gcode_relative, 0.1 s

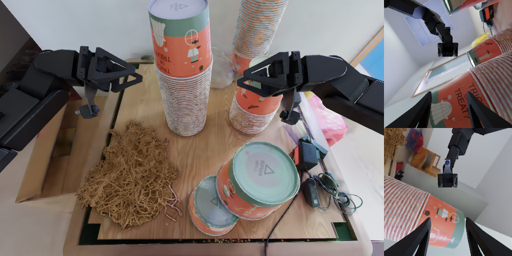R 506 -93 346, -4 100 -2, -45 0 89, 47. L 519 154 349, -7 -100 -3, 46 0 -89, 48. Base. Camera 220 24 609, 52 0 -85, 0 -100 0

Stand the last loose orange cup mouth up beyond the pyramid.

T1 G91 G1 X10.9 Y4.1 Z1.5 A-0.6 B-3.7 C1.7 S49.1
T2 G91 G1 X7.5 Y2.8 Z0.3 A0.7 B-3.4 C-0.4 S48.9
